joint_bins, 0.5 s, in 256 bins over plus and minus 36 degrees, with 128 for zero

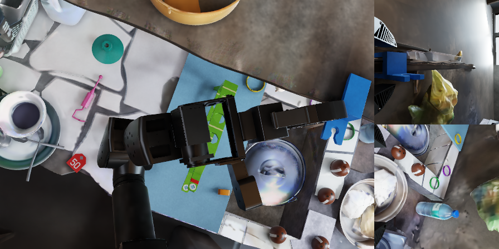R joints 31 -34 -74 -122 -9 48 94, 259 -545 482, 69 40 -60, 49 -87 -2, 94. L joints -57 24 -5 -131 -14 7 -73, 406 46 856, 50 -87 1, 2 0 -100, 56. Camera 217 299 1380, 16 -7 -98, 33 -94 12

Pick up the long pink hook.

128 128 128 128 128 128 128 255 130 130 134 124 132 130 125 153
